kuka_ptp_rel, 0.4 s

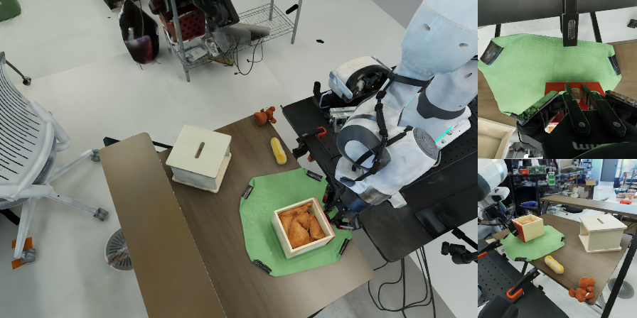R joints 11 22 1 -140 -108 173 122, 435 152 52, 34 -3 -94, 5 100 -1, 24. Camera 762 309 842, -19 -47 -86, -92 39 0

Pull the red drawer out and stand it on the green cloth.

PTP_REL {A1 0.09, A2 -0.01, A3 -0.14, A4 0.00, A5 -0.05, A6 0.06, A7 0.01}
GRIP(0.0)
